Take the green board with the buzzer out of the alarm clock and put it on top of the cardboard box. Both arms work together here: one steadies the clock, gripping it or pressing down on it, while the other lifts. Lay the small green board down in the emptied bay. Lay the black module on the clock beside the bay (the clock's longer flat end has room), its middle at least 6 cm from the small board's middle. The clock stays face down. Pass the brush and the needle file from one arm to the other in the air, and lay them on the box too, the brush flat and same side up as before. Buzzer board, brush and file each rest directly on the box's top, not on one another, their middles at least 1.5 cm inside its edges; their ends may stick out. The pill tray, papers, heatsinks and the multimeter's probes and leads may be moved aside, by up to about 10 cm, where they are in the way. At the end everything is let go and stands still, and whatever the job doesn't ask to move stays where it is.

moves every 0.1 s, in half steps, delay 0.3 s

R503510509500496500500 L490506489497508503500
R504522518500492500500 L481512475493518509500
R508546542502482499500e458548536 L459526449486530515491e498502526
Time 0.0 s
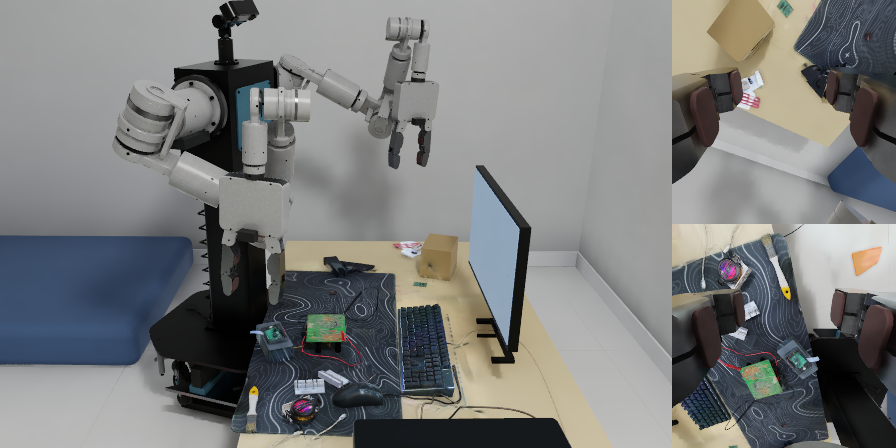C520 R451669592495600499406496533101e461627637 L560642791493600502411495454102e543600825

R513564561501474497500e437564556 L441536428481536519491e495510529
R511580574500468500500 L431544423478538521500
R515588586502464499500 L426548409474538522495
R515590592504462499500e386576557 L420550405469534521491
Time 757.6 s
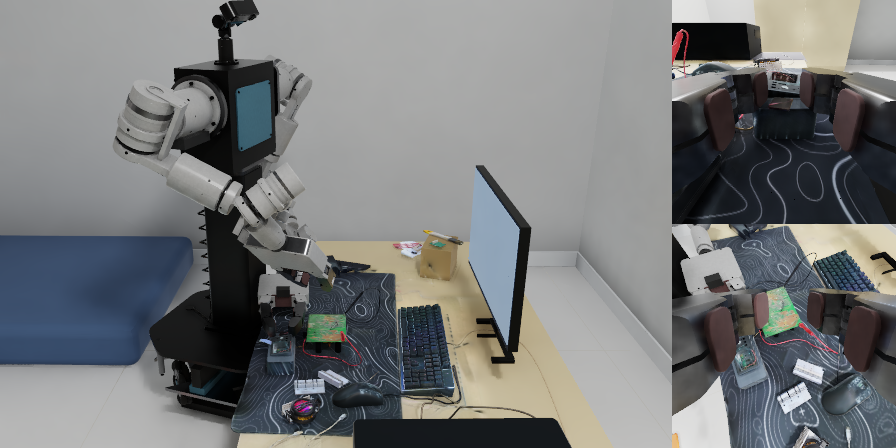C520 R488675622527567570592503461050e463623622 L462725649507510401400503494046e432666820

hold
hold
hold
hold
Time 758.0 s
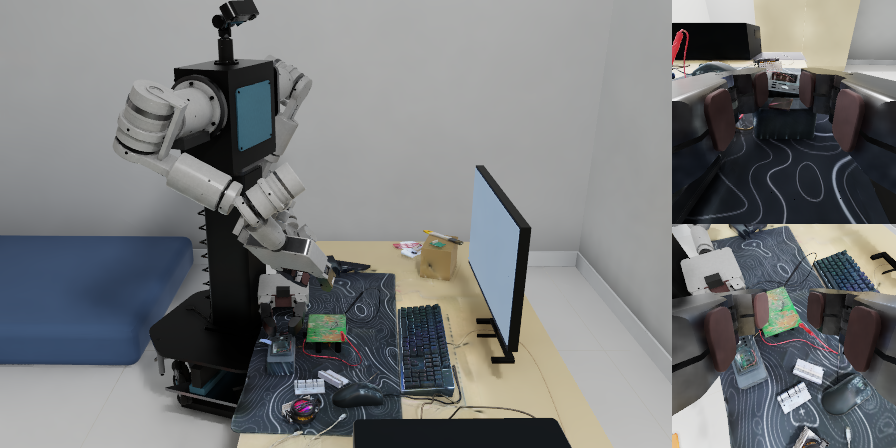C520 R488675622527567570592503461050e463623622 L462725649507510401400503494045e432666820

hold
hold
hold
hold
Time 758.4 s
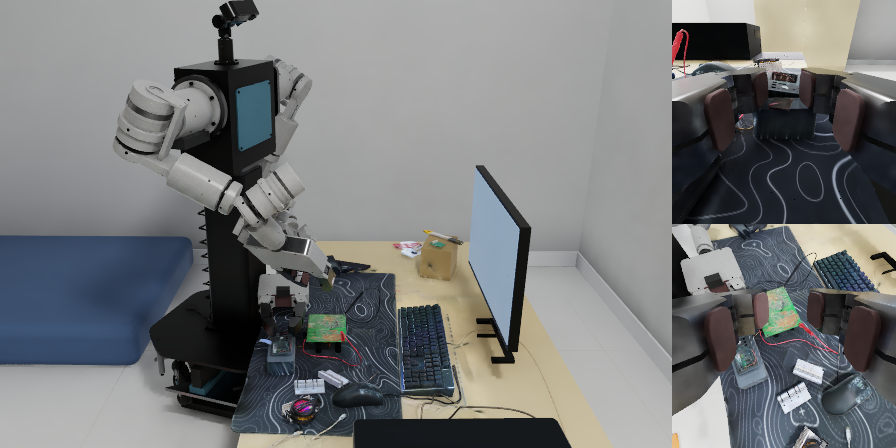C520 R488675622527567570592503461050e463623622 L462725649507510401400503494046e432666820

hold
hold
hold
hold
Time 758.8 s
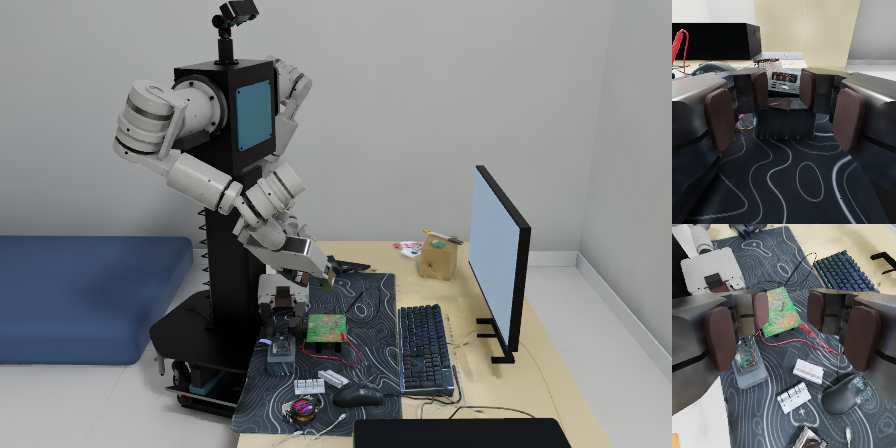C520 R488675622527567570592503461050e463623622 L462725649507510401400503494045e432666820

hold
hold
hold
hold
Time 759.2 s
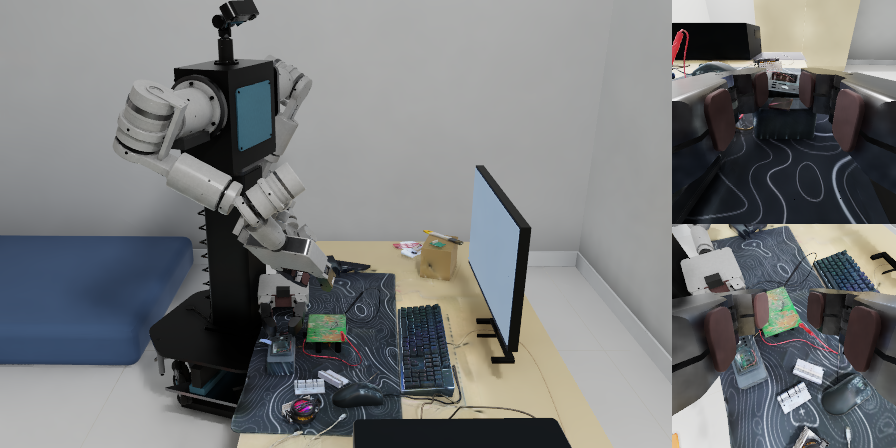C520 R488675622527567570592503461050e463623622 L462725649507510401400503494046e432666820

hold
hold
hold
hold
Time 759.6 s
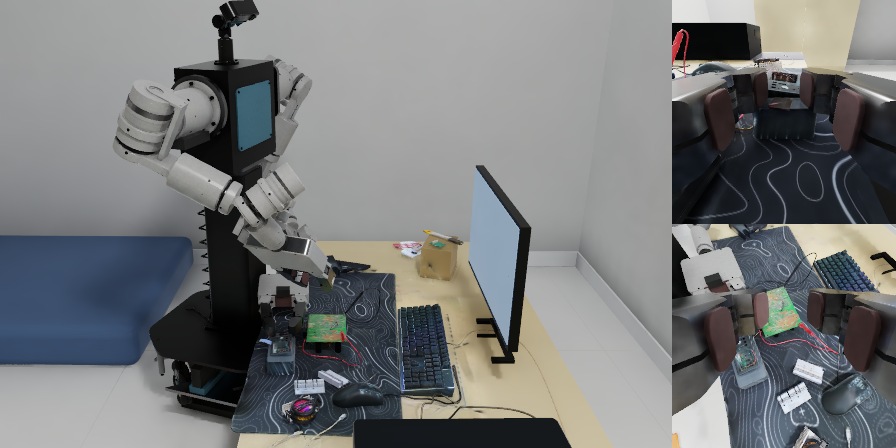C520 R488675622527567570592503461050e463623622 L462725649507510401400503494045e432666820

hold
L500496500
L500494500
L500490500
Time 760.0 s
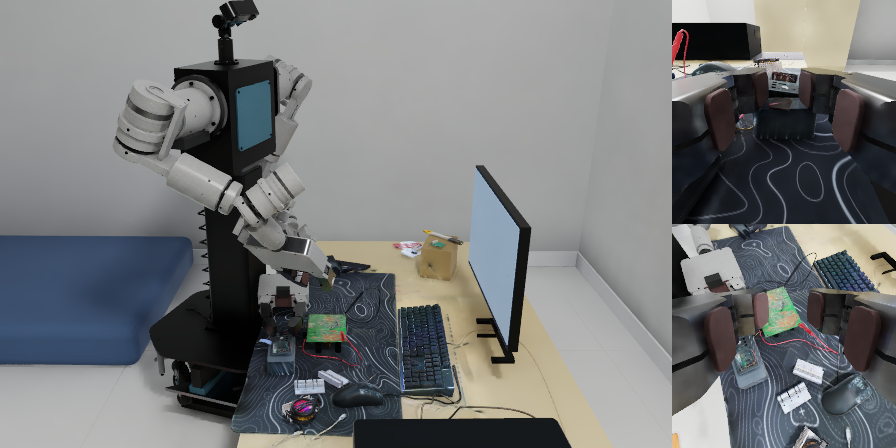C520 R488675622527567570592503461050e463623622 L462725649507510401400503494045e432666820

L500486500
L499482503
L499480503
R494512496500498500500 L499474503
